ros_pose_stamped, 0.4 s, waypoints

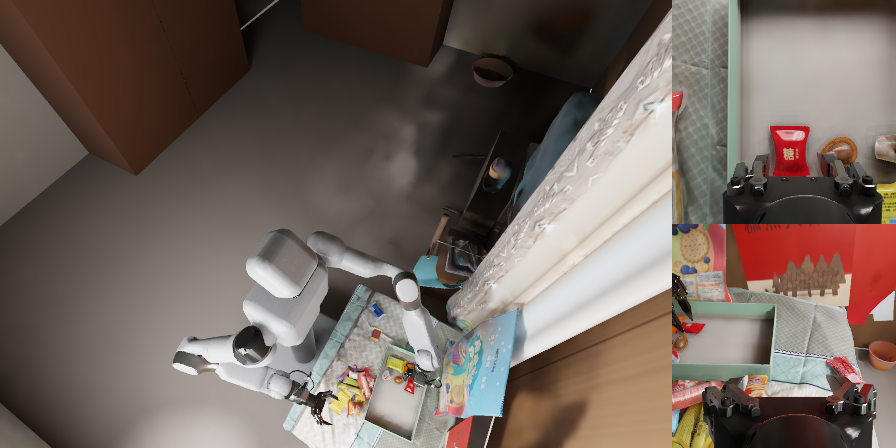R 302 -214 163, 81 10 -57, 13 -99 1, 88. L 541 66 33, 0 -20 -98, -100 -8 2, 52. Camera 367 -347 1858, -25 47 -84, 88 47 0
right_pose: {position: {x: 0.3017, y: -0.2138, z: 0.1626}, orientation: {x: -0.885, y: -0.061, z: -0.460, w: 0.027}}
right_gripper: {position: 0.0878}
left_pose: {position: {x: 0.5412, y: 0.0663, z: 0.0334}, orientation: {x: 0.732, y: -0.673, z: 0.067, w: 0.076}}
left_gripper: {position: 0.0522}

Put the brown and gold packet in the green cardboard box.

left_pose: {position: {x: 0.5213, y: 0.0793, z: 0.0968}, orientation: {x: 0.731, y: -0.677, z: 0.060, w: 0.067}}
left_gripper: {position: 0.0608}
